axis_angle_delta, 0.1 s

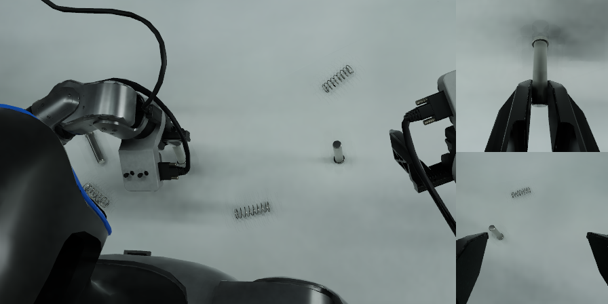R 224 -267 187, 70 35 -62, 40 -92 -8, 82. L 257 76 66, 14 -5 -99, 2 100 -5, 12. Camera -3 -198 708, 34 26 -90, 9 -96 -25

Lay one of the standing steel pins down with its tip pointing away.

left position: -4.4 -0.6 -1.2; rotation: -0.12 0.99 -0.03 16.6; gripper: 0.0
